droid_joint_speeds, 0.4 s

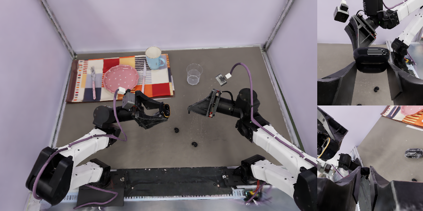R joints 21 54 28 22 -46 44, 217 -72 243, 38 92 -5, 60 -29 -75, 17. L joints -29 64 23 70 58 -26, 175 38 289, 1 -97 25, -100 -1 2, 54. Camera -179 29 951, 50 3 -87, -1 -100 -5

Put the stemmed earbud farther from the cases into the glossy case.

[0.06, 0.11, 0.02, 0.57, -0.20, -0.21, 0.87, -0.01, 0.00, -0.01, 0.01, 0.00, 0.00, 0.85]
